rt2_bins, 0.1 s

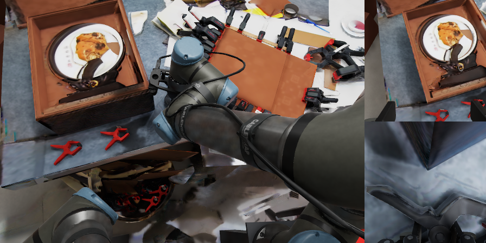R 469 -18 19, 2 14 -99, 98 -19 0, 36. L 368 369 432, 49 4 -87, 1 -100 -4, 88. Camera 82 -17 768, 41 -3 -91, -4 -100 2

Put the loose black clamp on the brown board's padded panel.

0 128 126 144 128 128 128 254 128 128 128 128 128 128 0
